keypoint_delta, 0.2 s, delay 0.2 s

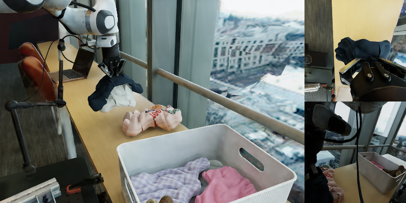R -179 313 1007, 3 100 8, 81 -8 58, 12. Camera 527, 0 39 92, 100 0 0

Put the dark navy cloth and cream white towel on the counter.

R504581509509500504491502491
